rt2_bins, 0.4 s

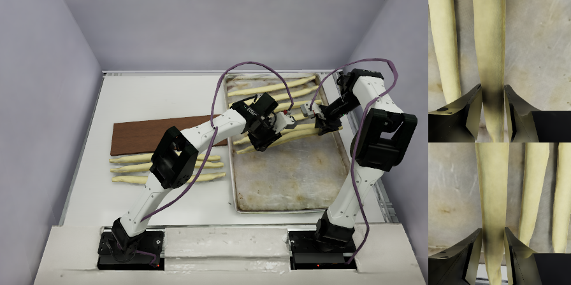R 383 -355 93, -7 45 -89, 98 18 1, 28. L 331 -144 72, 10 -55 -83, -95 -29 8, 27. Camera -109 45 859, 50 -1 -87, -1 -100 1

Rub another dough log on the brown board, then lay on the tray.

0 129 129 127 128 127 130 192 128 128 127 128 129 128 195
